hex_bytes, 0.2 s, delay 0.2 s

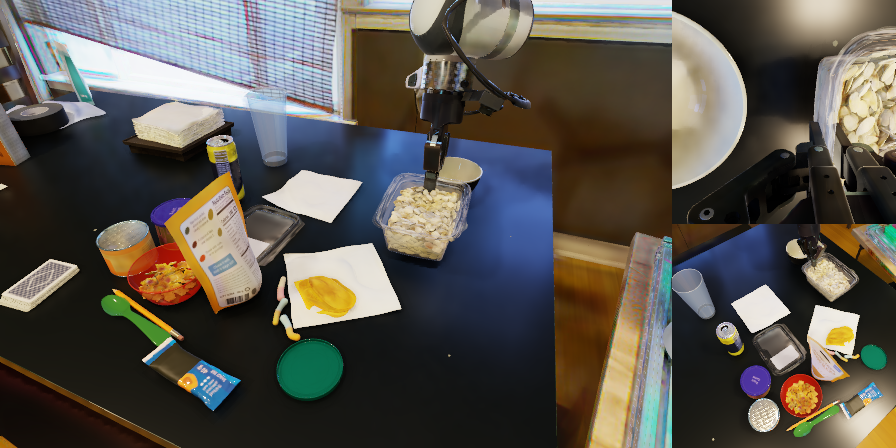R 170 379 639, -10 95 -29, -36 -31 -88, 9. Camera 463, -2 59 81, 100 3 0

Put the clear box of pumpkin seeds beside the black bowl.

8087EB85180A7FE7FCFFF
